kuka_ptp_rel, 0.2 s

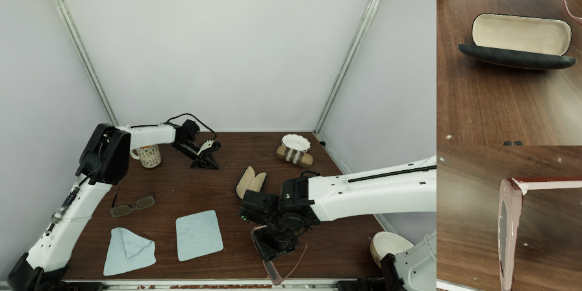R joints 69 96 57 -49 -4 50, 94 -134 44, -5 4 -100, 32 -95 -5, 36. L joints -29 147 121 -47 57 68, 400 13 68, -27 -81 -51, -95 31 2, 0. Camera -87 6 580, 77 0 -63, -1 -100 0

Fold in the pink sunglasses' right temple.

R: PTP_REL {A1 0.21, A2 0.54, A3 -0.69, A4 1.36, A5 0.01, A6 0.18}
R: GRIP(36.0)
